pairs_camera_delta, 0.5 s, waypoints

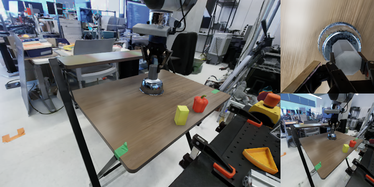R 62 -109 613, -8 89 46, -84 -31 45, 42. Camera 282, 8 -88 -48

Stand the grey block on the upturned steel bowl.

position x=+2 y=-3 z=+1 rotation rx=+1.3 ry=+0.3 rz=-0.5 grip=-41
